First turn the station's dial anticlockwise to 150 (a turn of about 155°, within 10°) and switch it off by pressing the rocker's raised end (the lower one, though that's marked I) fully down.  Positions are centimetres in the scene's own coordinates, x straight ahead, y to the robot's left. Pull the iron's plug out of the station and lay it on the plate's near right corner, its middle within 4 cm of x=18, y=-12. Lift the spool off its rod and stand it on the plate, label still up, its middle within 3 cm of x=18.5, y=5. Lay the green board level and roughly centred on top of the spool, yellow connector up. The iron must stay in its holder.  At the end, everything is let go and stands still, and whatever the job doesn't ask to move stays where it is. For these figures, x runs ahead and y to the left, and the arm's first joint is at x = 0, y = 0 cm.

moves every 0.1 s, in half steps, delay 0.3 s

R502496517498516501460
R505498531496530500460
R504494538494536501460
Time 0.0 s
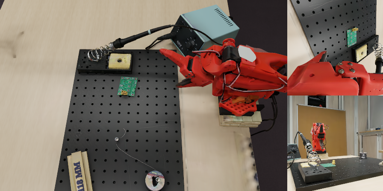C563 R514626321444582509579557476114

R505494540494538501460
R506496542494538501460
R506498542494538501472
R507498544494538501488
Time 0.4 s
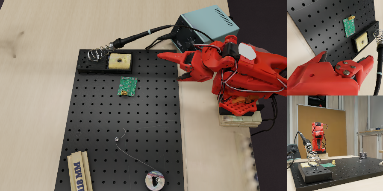C563 R515625329445581519570557458060

R507498544495538503500
R511500546495538503500
R514502547495538503500
R520506546496536502500
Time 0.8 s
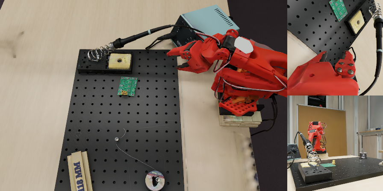C563 R516624338450581531554557439033

R522510538498530501500
R519510528498524501500
R520516517497518499500
R518518509496514497500
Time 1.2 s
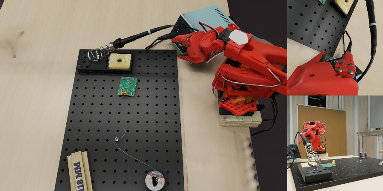C563 R519624347456579542536559427033

R518520504496512497500
R515516503497510499500
R514516501496510497500
R514514501497508499500
